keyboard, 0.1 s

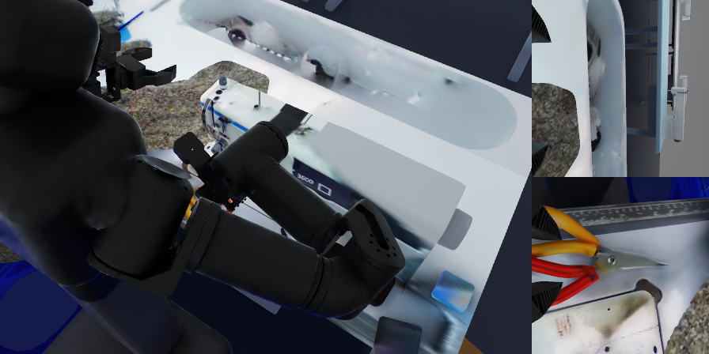R -135 889 533, -30 91 28, 69 0 72, 43. L -257 791 919, 65 27 71, 74 -3 -67, 94. Camera 908, 0 82 57, 100 0 0

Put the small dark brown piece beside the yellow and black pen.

R> z2
